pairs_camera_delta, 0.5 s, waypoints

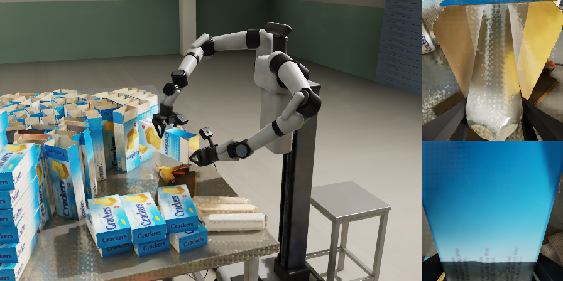R -194 -28 1912, -7 92 39, -65 26 -72, 55. L -63 68 1825, -72 13 69, 65 -24 72, 48. Camera 871, 0 -94 -34

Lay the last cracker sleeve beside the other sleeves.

R: position x=+0 y=+0 z=+0 rotation rx=-0.1 ry=+0.0 rz=+0.0 grip=-6 | L: position x=+144 y=+31 z=-121 grip=-6
